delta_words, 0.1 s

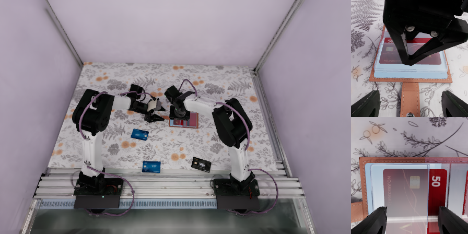R 51 827 470, -3 97 25, 100 4 -6, 48. L -36 813 474, 89 45 -4, -4 -1 -100, 58. Camera 850, 4 87 49, 100 -4 0

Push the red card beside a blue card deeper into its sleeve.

R left 7 up 9 near 1 ccw 1 tipleft 13 close 1 L right 0 close 1
